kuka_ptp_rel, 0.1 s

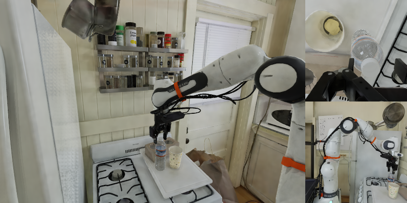R joints -5 5 7 -115 0 119 3, 572 23 254, 1 1 -100, 2 100 1, 66. Camera 28 553 659, 74 -64 -23, -65 -76 1

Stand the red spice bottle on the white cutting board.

PTP_REL {A1 -0.03, A2 -0.48, A3 0.02, A4 1.20, A5 0.08, A6 -1.67, A7 -0.05}
GRIP(65.5)
